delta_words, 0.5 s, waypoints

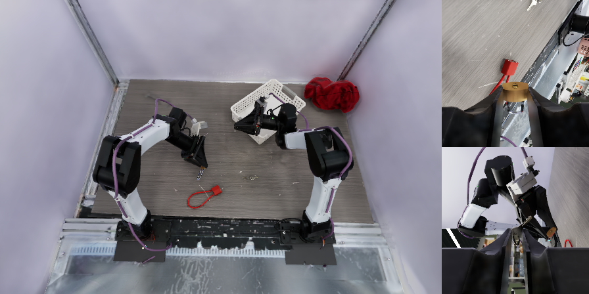R 70 757 507, -98 0 19, 0 100 -2, 14. L -62 839 380, 75 64 -19, 57 -76 -29, 29. Camera 933, 1 88 48, 100 -1 0

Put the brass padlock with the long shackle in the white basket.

R left 2 near 3 tipaway 0 close 14 L right 40 up 53 away 1 tipnear 8 ccw 10 tipright 25 close 29
